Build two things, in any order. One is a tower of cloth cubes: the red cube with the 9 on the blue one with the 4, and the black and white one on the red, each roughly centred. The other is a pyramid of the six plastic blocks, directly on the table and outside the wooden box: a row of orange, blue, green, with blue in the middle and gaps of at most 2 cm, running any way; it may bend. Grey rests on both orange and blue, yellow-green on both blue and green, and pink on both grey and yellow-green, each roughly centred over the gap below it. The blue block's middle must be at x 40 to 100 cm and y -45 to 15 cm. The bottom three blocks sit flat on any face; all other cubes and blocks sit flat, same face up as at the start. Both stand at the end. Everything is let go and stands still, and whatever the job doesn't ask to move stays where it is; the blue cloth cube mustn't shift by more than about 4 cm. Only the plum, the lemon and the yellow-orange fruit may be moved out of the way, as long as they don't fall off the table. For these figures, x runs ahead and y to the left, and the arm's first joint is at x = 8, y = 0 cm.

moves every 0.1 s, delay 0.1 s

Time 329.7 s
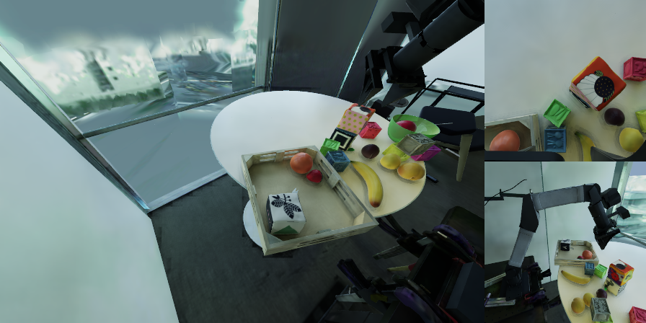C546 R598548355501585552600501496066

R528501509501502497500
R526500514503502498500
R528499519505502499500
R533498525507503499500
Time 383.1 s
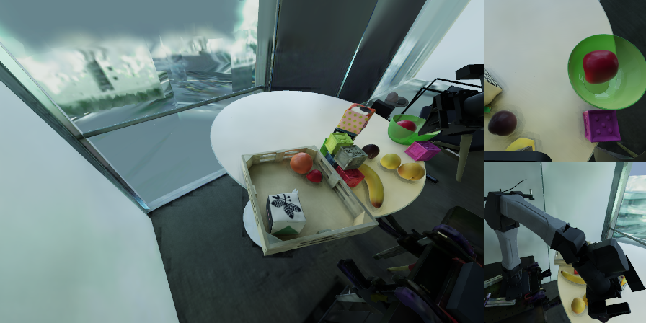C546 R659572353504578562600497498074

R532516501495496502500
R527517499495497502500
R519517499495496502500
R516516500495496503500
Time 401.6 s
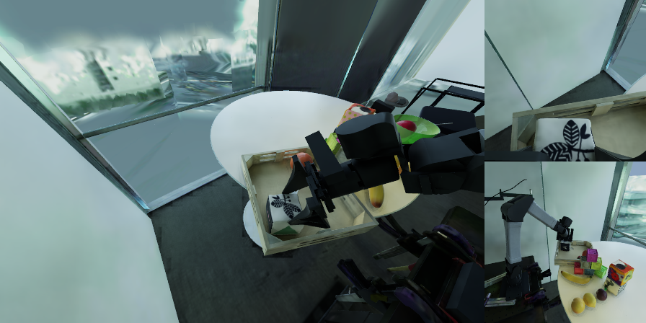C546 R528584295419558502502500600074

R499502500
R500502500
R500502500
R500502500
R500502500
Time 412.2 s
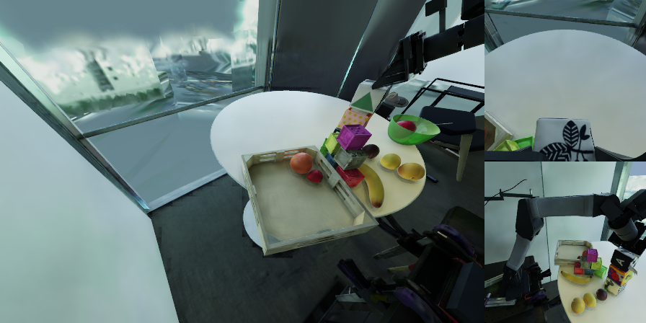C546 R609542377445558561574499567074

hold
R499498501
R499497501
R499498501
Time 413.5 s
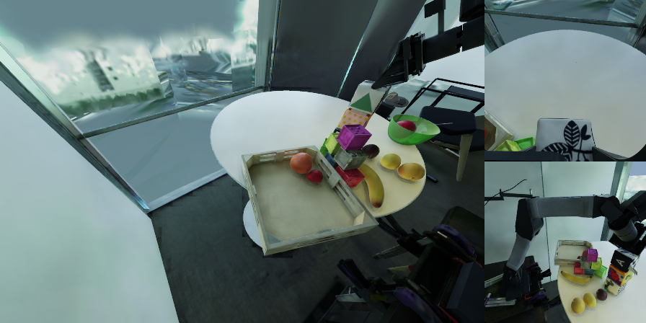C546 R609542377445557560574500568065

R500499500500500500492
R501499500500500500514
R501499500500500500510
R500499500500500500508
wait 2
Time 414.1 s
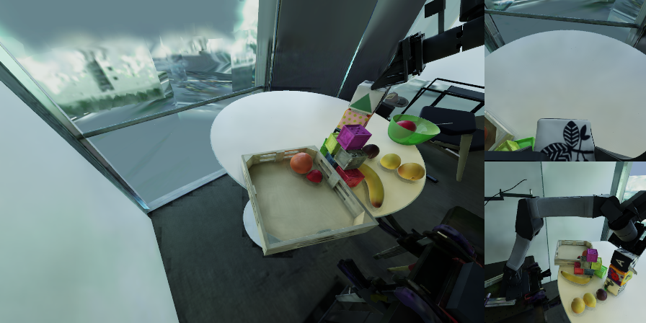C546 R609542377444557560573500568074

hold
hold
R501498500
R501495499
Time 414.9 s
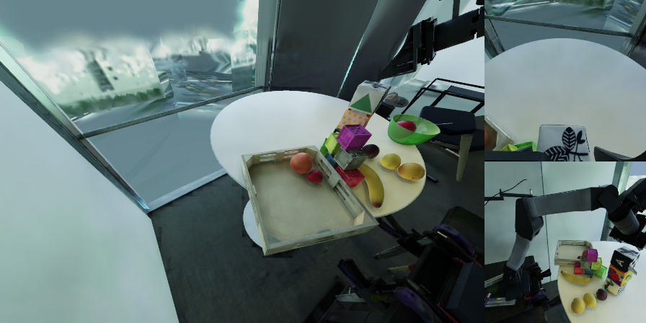C546 R609533377445554564574496568074

R500522501493500499500
R500528501492500499500
R500527502493500499500
R500526503493500499500
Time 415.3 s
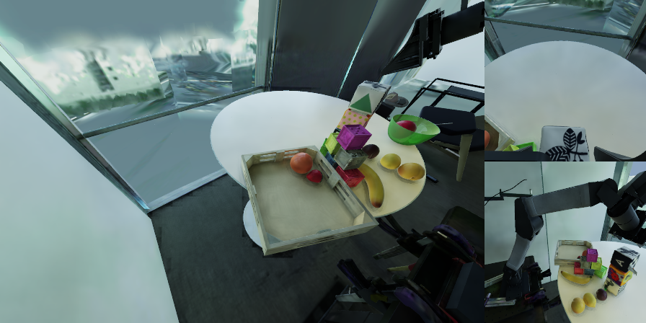C546 R609532377445554563574496568074

R500524503494500499500
R500518502495500499500
R500508500
hold
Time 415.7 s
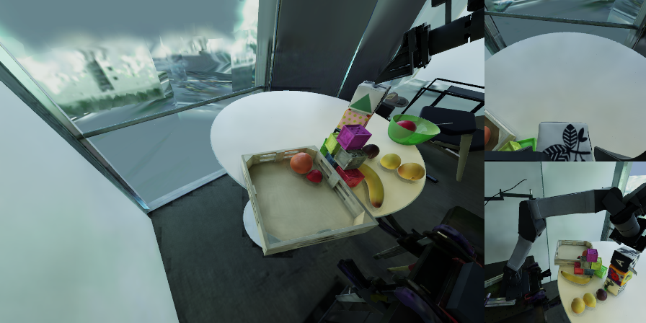C546 R609539377445558559574501568074

R500497500
R500496500
R500496500
R500496500
R500496500
R500496500
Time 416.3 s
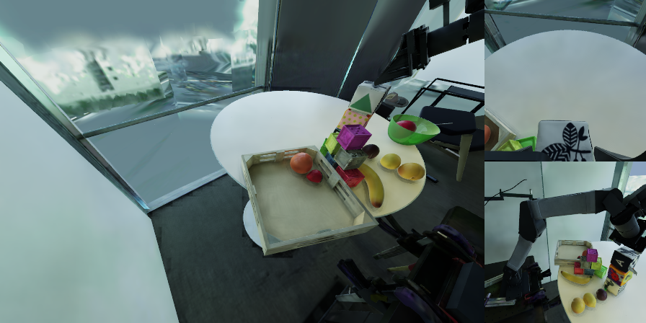C546 R609539378445559560574500568074

R500496500
R500496500
R500496500
R500496500
R500496500
R500496500
R500496500
R500497500
R500497500
R499489499503500502500
R499481498504501503500
R500469490505504504500
R500460482505507504500
R501466470500513501500
R502477463495518498500
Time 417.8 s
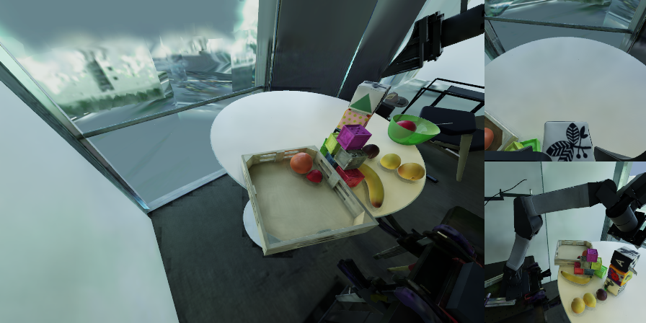C546 R610529373447555565577498564074

R503495460489521495500
R502510459484521494500
R505521459480522493500
R509525459478523493500
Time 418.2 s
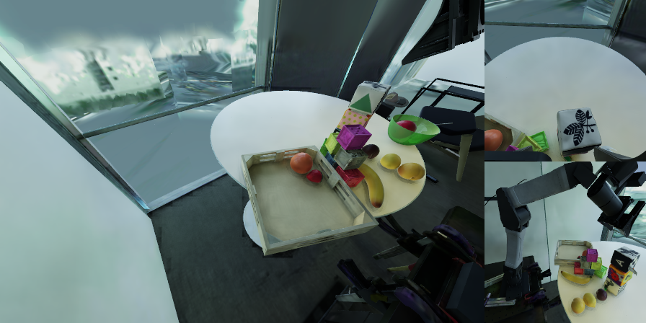C546 R609523361462560570587496550074

R510522468482518495500
R509519469484517496500
R508515470486515496500
R506514470486514497500
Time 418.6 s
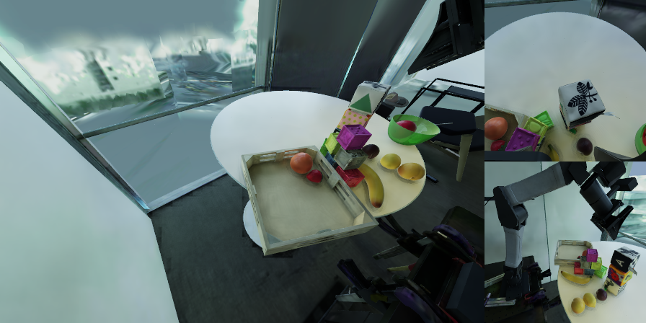C546 R611526352477571566593497536074

R503512476489511498500
R503511479490510498500
R503509481491509499500
R502509482491508499500
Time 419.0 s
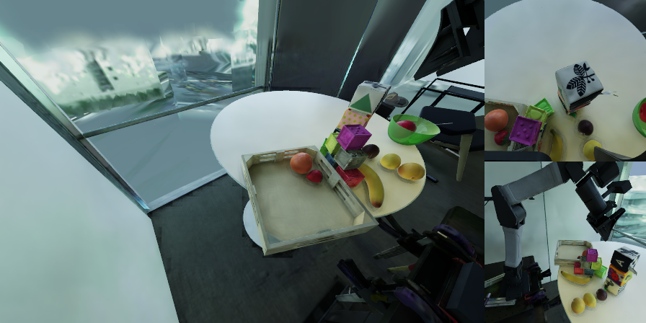C546 R611527347483576562596498528074

R502507483492507499500
R501505485493506499500
R501503486494506500500
R500502486495506500500
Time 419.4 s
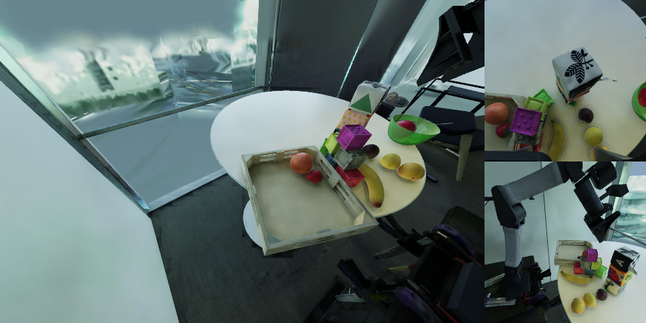C546 R611529343488580558597498523074

R500502489496505500500
R499501491497504500500
R499501494497503500500
R499501495
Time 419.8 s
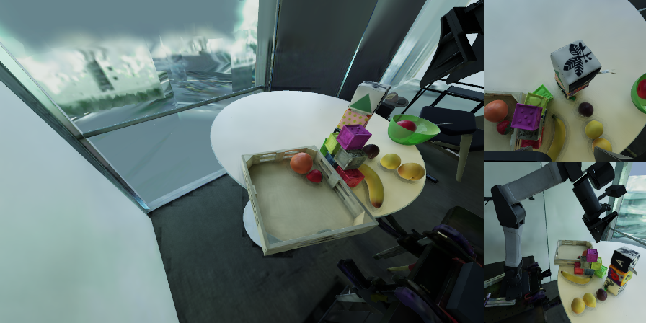C546 R612529341490582557598498520074

R499501496
R499503497
R499503498
R499502499
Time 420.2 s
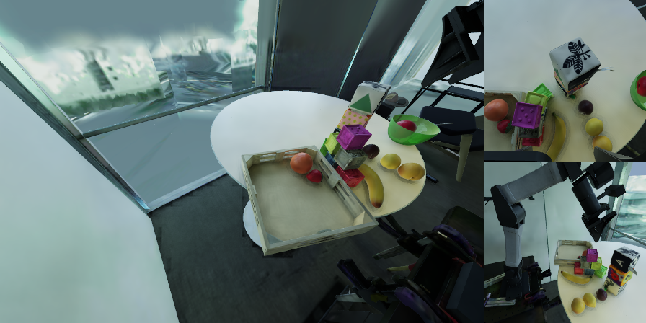C546 R612529340490582556598498519074

hold
hold
R500502502
R500502502
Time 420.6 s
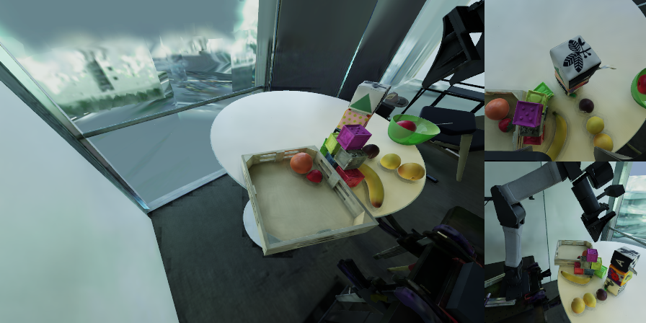C546 R611529340491582556598499519074

R500502502
R500502502
R500502502
R500502502
R500502502
R500501501
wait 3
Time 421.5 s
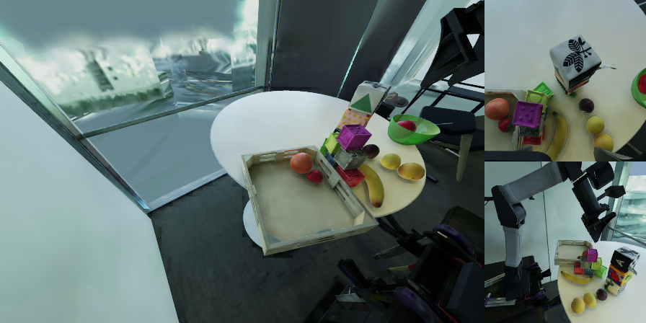C546 R611529340491583556598499519074

hold
hold
hold
hold
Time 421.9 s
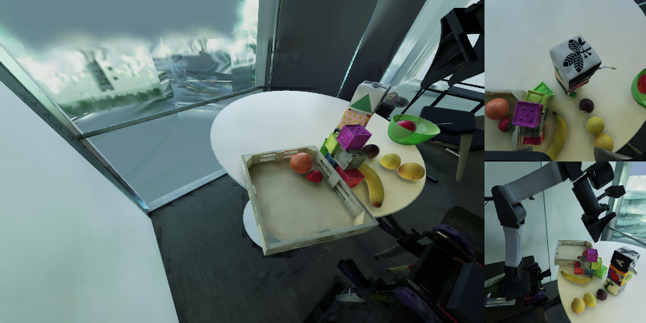C546 R611529340491583556598499519074

hold
hold
hold
hold
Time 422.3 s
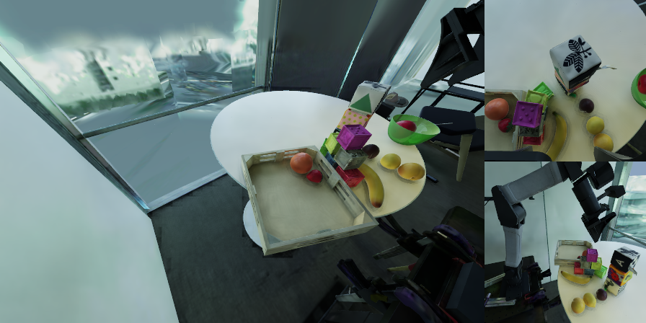C546 R611529340491583556598499519074

hold
hold
hold
hold
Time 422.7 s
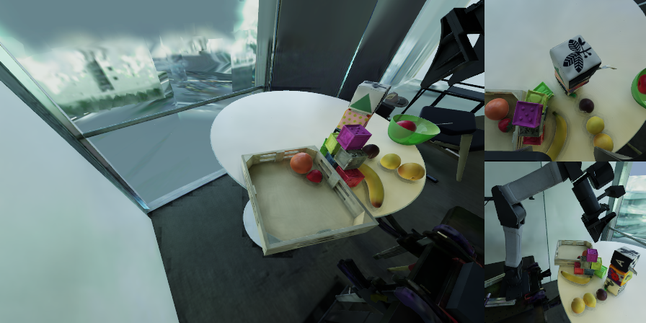C546 R611529340491583556598499519074

done
